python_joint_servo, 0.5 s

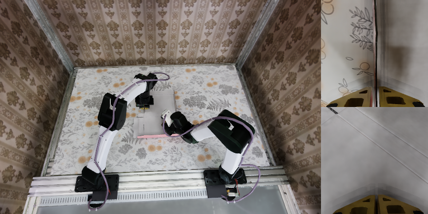R joints 43 104 33 30 0 -1, 300 -29 14, 56 51 -65, 68 -74 0, 0. L joints -30 140 118 -69 -3 -31, 408 85 17, 0 7 -100, 1 -100 -7, 1. Camera -146 25 935, 52 -3 -86, -5 -100 1
right.servo_j([0.748, 1.814, 0.584, 0.529, 0.004, -0.009])
right.gripper.move(0.000)
left.servo_j([-0.516, 2.438, 2.056, -1.212, -0.058, -0.534])
left.gripper.move(0.001)

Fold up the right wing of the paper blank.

right.servo_j([0.748, 1.830, 0.572, 0.468, 0.001, -0.007])
left.servo_j([-0.535, 2.346, 1.978, -1.202, -0.081, -0.555])
left.gripper.move(0.000)
